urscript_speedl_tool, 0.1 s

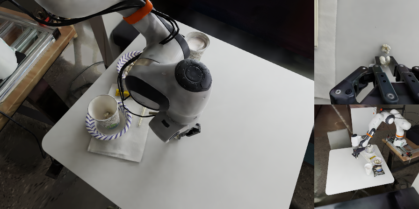R 66 637 213, 0 100 0, 100 0 -7, 22. Camera 653, 1 89 46, 100 -1 0

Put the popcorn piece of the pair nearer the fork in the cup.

speedl(in_tool([0.015, -0.099, -0.153, 0.01, -0.01, -0.20]), a=5)
rq_move(189)
